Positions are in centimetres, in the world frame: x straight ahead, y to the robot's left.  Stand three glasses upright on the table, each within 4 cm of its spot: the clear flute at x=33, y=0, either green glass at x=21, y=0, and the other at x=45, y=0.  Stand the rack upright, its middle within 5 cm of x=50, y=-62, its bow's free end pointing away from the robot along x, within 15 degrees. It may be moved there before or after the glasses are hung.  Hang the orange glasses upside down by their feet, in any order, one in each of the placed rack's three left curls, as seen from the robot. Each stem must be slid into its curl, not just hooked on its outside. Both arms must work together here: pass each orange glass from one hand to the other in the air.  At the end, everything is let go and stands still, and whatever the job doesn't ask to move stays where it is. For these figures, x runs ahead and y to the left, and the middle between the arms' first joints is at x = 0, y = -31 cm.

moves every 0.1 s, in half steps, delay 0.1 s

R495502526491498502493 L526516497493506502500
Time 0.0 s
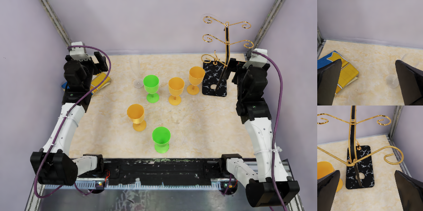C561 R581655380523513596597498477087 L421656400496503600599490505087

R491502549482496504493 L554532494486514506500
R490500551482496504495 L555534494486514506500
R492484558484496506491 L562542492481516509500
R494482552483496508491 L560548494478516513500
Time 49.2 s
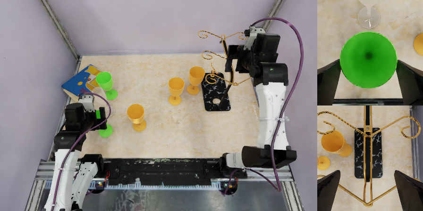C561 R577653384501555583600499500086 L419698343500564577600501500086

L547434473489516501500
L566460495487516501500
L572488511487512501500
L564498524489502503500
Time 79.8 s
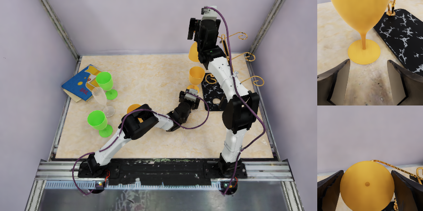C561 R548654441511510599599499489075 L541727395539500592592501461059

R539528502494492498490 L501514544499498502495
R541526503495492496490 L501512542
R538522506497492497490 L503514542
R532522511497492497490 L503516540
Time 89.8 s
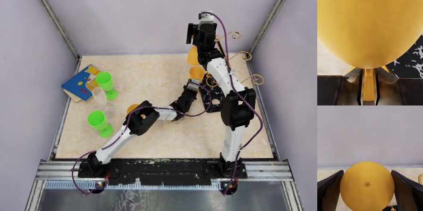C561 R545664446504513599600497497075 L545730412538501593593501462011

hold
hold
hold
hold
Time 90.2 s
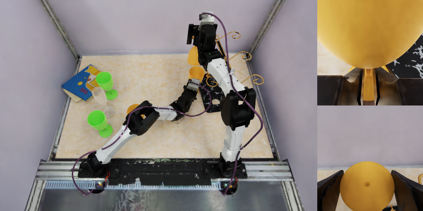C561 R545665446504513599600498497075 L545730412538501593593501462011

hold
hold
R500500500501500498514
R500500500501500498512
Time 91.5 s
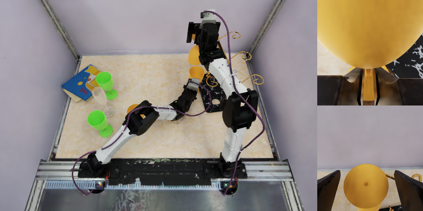C561 R546659443503510599600498497086 L544729411538503593593499462011

R445488458494498521500 L458380495496488462490
R426508459490498528500 L451390499495486459490
R417522456489498534500 L440408498492484461490
R412520451489498541500 L428402499490480454490
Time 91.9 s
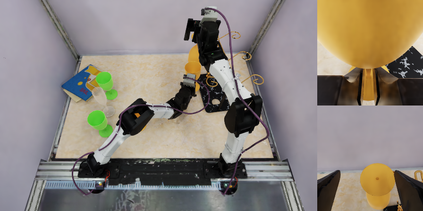C561 R539652437500508600600508499086 L541717409537501593592484463011

R417512446491500547500 L421388499489478447490
R443506459493502542500 L432398500494480455490
R454506463494502544500 L430394498494480453490
R461512467495504548500 L424398496492480452490
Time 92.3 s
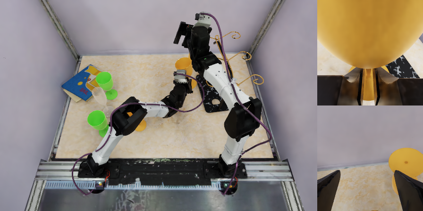C561 R527652430495509599597526502086 L534707408532500595589465470011

R468520475493504540500 L431424494492482461490
R461514475496502545500 L423418493491482456490
R461508475499502548500 L417412492490480454490
R471506478501502542500 L424432490490482462490
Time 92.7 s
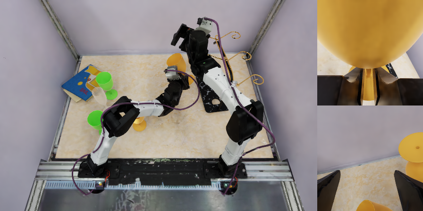C561 R523654425494511599590543501086 L527698407527499596582448476011

R469502475502502546500 L418424490491482458490
R468498475503502549500 L414422489490482454490
R470500479501502542500 L422444489489484464490
R465502476502502546500 L416438489488482459490
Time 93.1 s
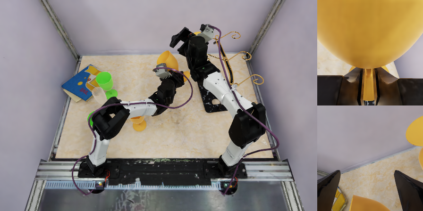C561 R520655421492509599580560501086 L519689405522499597571432483011

R464502473501502550500 L412436488487482455490
R469508477501502542500 L425456486489484464490
R465510476500500546500 L416452488488484461490
R463508475502500552500 L414452489487482457490
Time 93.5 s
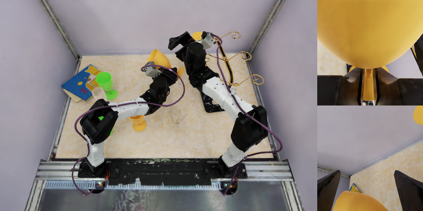C561 R516656417490507599567574501086 L511681404518500598558419490011

R454520471501498558500 L402458488482482452490
R447526467502498563500 L397454489482482445490
R442530470502496563500 L399458491482482443490
R445530473502496561500 L409472492483486448490
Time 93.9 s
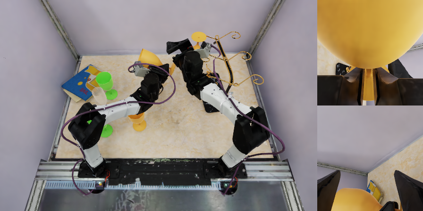C561 R510660412487505599548588502086 L500673404512503599538407499011

R458520480503498551500 L430488491484488460490
R464516486502498544500 L442500491486492469490
R468516489502500538500 L455502490487494474490
R467526491500498531500 L456500488488494476490
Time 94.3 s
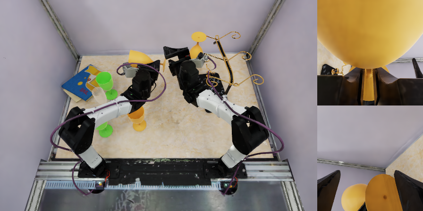C561 R505662408485500599526596504086 L490669404508507599517402506011

R467532493497498526500 L455496490491494479490
R469536498497498520500 L459494489492494483490
R471542500495500517500 L463496490494496486490
R471550500494500515500 L463498490493496488490
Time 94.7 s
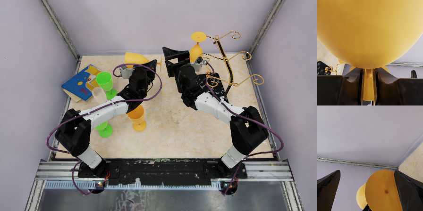C561 R502661406484495599513599508086 L487668404507510599507401510011

R468558502491498512500 L463498490495494488490
R468560502491498510500 L463496490495494488490
R474554505490498506500 L470498490496494493490
R478550506491500504500 L474498491497496495490
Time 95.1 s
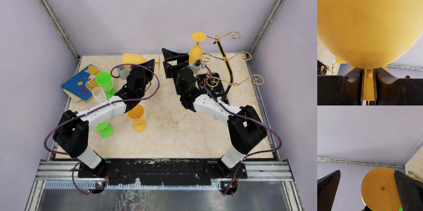C561 R501662405483493598506599508086 L485667404507512599501401512011

R479548507492500500500 L476500489
R479548507490500499500 L478500490
R479552507490500497500 L478500490
R479554509488500497500 L478500490
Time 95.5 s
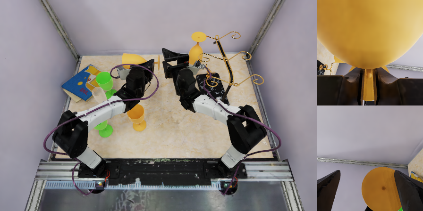C561 R500662405484492598504600509086 L484668404508512599499401512011

R481550507491500495500 L479498492
R488532505493500496500 L486498496
R498510501 L494500500
R502496501 L498506501
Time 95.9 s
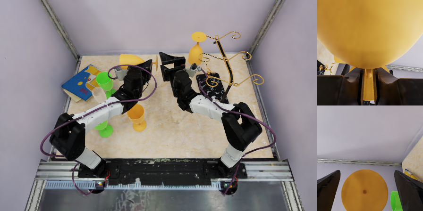C561 R498669406483496598505600504086 L482667403507512599499401512011

R502496501 L499508502
R502496499 L499506502
R501496498
R500494500
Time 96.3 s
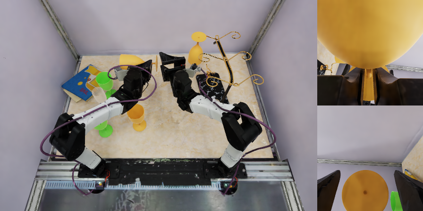C561 R498669406483497599505600504086 L482667403507512599499401513011

R502494501
R501492498
R501490498
R501490498
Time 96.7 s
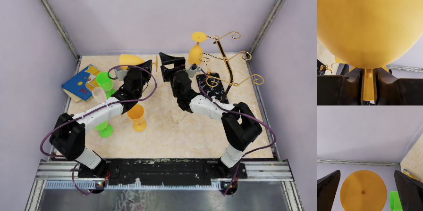C561 R498670406483498599506600503086 L482667403507512599499401513011

R501490498
R501490498
R500490500
R502490501
R501490498
R501490498
R500490500
R500486500
R500484500
R495484495 L505502497
R488486491 L508502494
R484488489 L510502492
R482490489 L515500490
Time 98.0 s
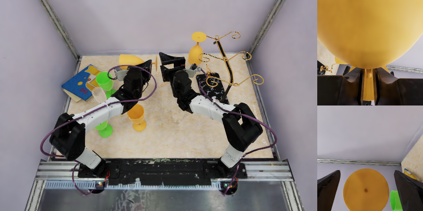C561 R497669405483497599506600504086 L481667403506512599499401513011

R488492492 L515500492
R489492493 L518502488
R488492492 L522502487
R489492493 L523500485
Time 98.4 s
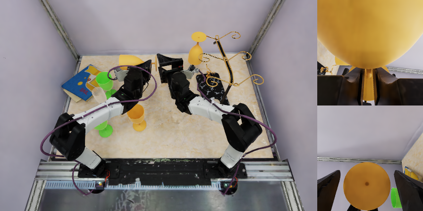C561 R495669403483497598506600504086 L481667403504512599499401512011

R493490496 L520500489
R498490501 L517500490
R499490504 L513500491
R499490504 L515500492
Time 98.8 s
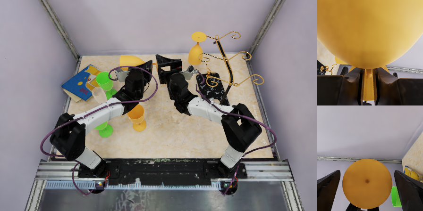C561 R494669402483497598506600504086 L482667402504512599499401512011

R499492504 L515500492
R499494502 L515500492
L512500493
L509500496
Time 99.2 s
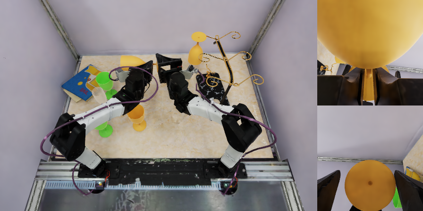C561 R494667402483497599505600504086 L483667401505512599499401512011

hold
hold
hold
R498500499500500500477
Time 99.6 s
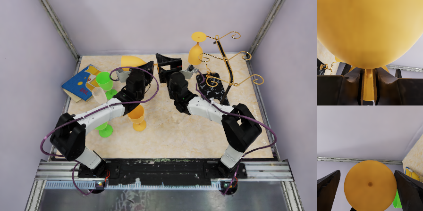C561 R494667402484497599506600504086 L484667401506512599499401512011

R498500499500500500477
R498496499501500502483
R496492499503498505489
R496494499503498505489
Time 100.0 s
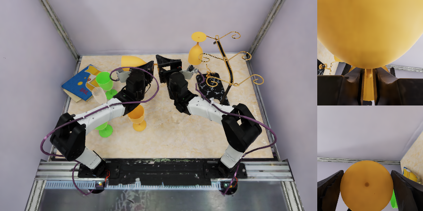C561 R494668402484498599507600503075 L484667401506512599498401512011

R496494499503498503489
R496494499
R498494499
R498494499
R498494499
R500494500
R498494499
R498496499
L498504499
L498506499
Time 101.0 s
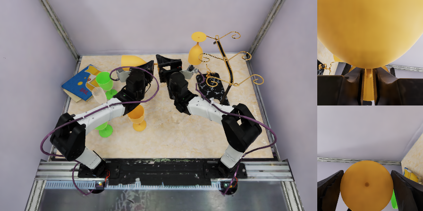C561 R494668402484497599507600504075 L484666401506512599498401512011

L498506499
L498506499
L498506499
L498506499
L498506499
L498506499
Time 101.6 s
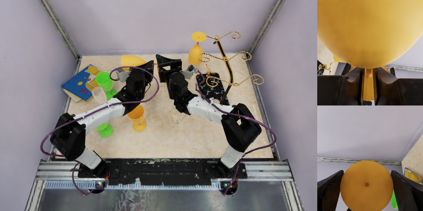C561 R494668402484497599507600504075 L484666401505512599498401512011

L500506500
L501506498
L501506498
L501506498
L500506500
L500506500
L500506500
L500506500
L500506500
L500506500
L501506498498500501536
L501506498498500501536
L500504500498500501532
R504516501495502496490 L499492502
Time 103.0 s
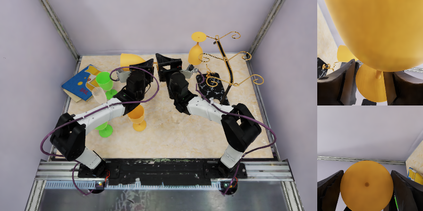C561 R493666402483494598504600507075 L484668401505514599500401514045

R502516501493502496490 L499490502
R504516501493502496490 L500490500
R503516503493502496490 L500490500
R504516501495502495490 L498488477
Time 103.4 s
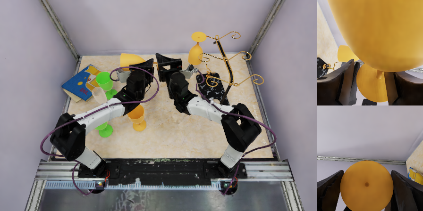C561 R493666402483494598504600507075 L484668401505514599500401514046

R504514501495502495490 L496484453
R504512501495502495490 L494482430505500497508
R505508504 L490474414505500497508
R507502504 L482476414507506506510
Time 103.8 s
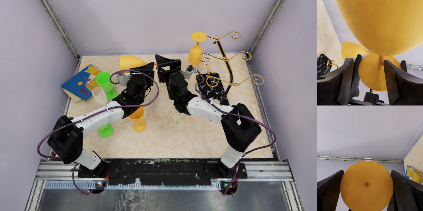C561 R493667402483496598505600505075 L485670395507516598502401516051

R507502504 L469476423509510513505
R514500508498504485490 L461486431510516525506
R524496513499502475490 L464496434509524534500
R533490515498502460490 L472500436508530539506
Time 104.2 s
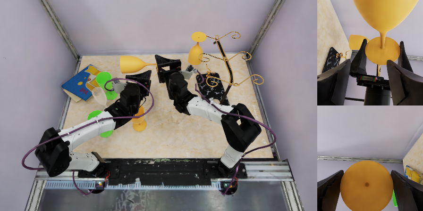C561 R493668402482498598507600503075 L480671383511516598511402515059

R544476520499504452490 L473504439509534542505
R548464523500502446490 L472504445509534544506
R544458522501502442490 L470506450508534546500
R542466520500500440490 L473504453506536547500
